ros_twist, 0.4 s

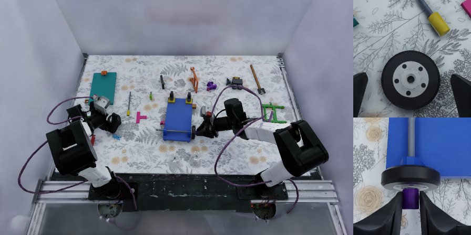R 241 -55 66, 7 91 -40, 100 -9 -2, 17. L 333 351 36, 75 -46 -48, -52 -85 0, 88. Camera -194 36 937, 50 1 -86, 0 -100 -1

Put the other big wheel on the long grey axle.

right_twist: {linear: {x: 0.000, y: 0.000, z: 0.000}, angular: {x: 0.00, y: 0.00, z: 0.00}}
right_gripper: {position: 0.000}
left_twist: {linear: {x: 0.004, y: -0.002, z: -0.006}, angular: {x: 0.00, y: 0.01, z: 0.01}}
left_gripper: {position: 0.088}
